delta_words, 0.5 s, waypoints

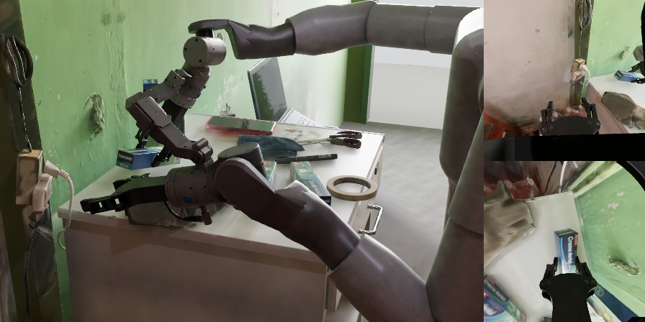R -194 502 1267, -49 87 6, -73 -45 52, 43. L -209 426 904, -85 30 44, 46 0 89, 72. Camera 572, 0 38 93, 100 0 0

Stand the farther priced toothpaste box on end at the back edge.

R left 9 up 48 away 7 tipnear 24 cw 8 tipleft 20 close 10
